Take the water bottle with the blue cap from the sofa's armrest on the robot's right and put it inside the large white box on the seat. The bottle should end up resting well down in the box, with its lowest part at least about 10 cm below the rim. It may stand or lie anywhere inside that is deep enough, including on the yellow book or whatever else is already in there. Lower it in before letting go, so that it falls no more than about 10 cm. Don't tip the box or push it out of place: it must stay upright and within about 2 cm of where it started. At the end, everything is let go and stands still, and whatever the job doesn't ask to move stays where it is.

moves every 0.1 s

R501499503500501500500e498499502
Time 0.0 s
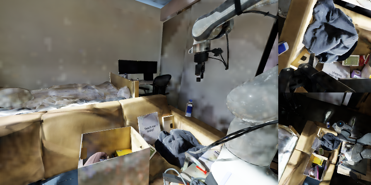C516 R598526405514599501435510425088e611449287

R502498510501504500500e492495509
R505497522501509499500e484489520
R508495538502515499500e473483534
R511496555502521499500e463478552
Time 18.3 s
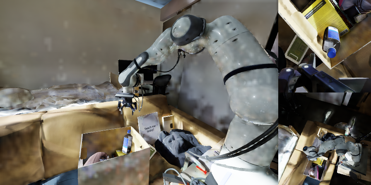C516 R477598421497597478402502522088e555471368

R499504493498502502500
R498502495498502502500
R497501497
R497500499
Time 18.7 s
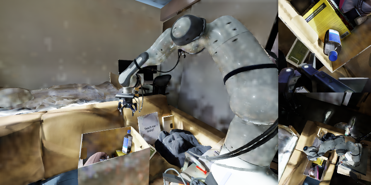C516 R477598420496597476403502523088e555471368

R498500500
R498500501
hold
hold
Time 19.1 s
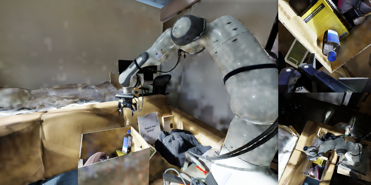C516 R476598420495597476403501524088e556471368

hold
hold
hold
hold
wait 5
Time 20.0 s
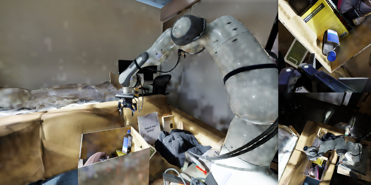C516 R476598420495597476403500524088e555471368

hold
hold
hold
hold
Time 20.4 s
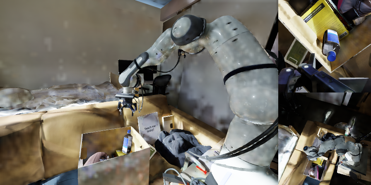C516 R476598420495597476403500523088e555471368

done
